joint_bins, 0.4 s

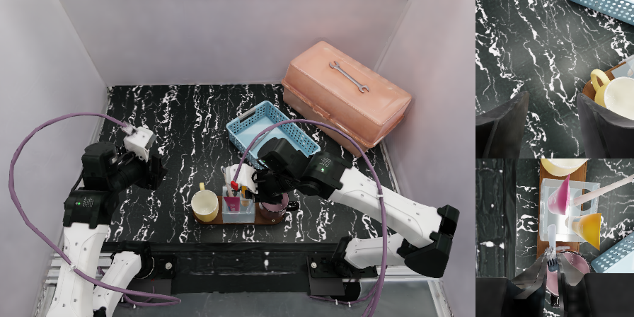R joints 58 72 73 -56 -16 -32, 136 -33 224, 7 63 -78, 99 6 13, 11. L joints -3 41 55 -47 22 13, 217 235 253, 76 -43 -49, -49 -87 1, 50. Camera -170 15 943, 51 0 -86, 0 -100 0

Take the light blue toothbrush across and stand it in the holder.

129 128 120 135 130 130 0 128 128 128 128 128 128 149
